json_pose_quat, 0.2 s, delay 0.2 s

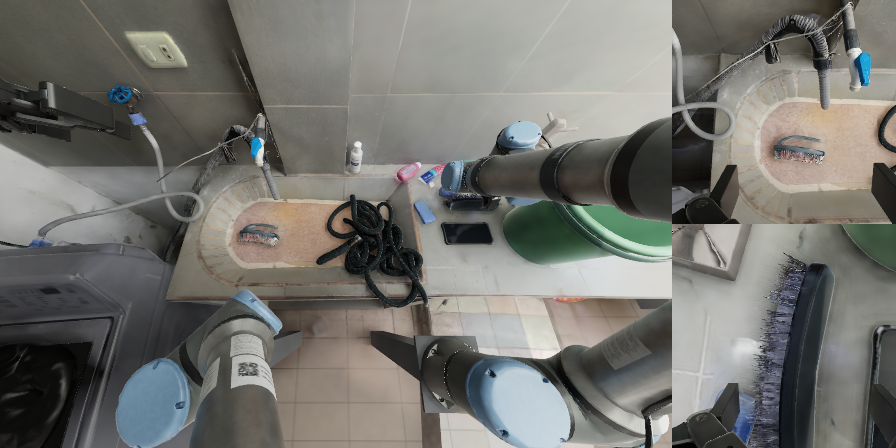R 535 -523 83, 4 -27 -96, -99 -11 -1, 87. L 375 357 517, 46 -2 -89, 1 -100 3, 87. Camera 120 -1 750, 41 0 -91, 0 -100 0
{"right": {"position": [0.535, -0.523, 0.083], "rotation": [0.088, 0.738, -0.661, 0.105], "gripper": 0.087}, "left": {"position": [0.375, 0.357, 0.517], "rotation": [0.011, 0.971, 0.008, 0.238], "gripper": 0.087}}

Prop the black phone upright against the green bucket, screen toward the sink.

{"right": {"position": [0.516, -0.513, 0.082], "rotation": [0.073, 0.828, -0.538, 0.138]}}
